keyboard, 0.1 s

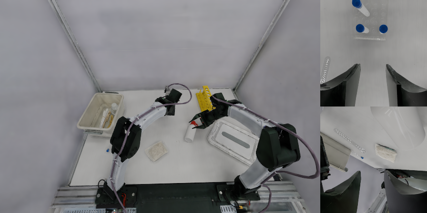R 184 670 409, -57 81 14, 42 42 -80, 33. L 30 688 522, -3 74 67, 100 8 -4, 37. Camera 802, -1 77 63, 100 2 0

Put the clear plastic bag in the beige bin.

L> a3 f3 s9 k1 e2 j1 z41
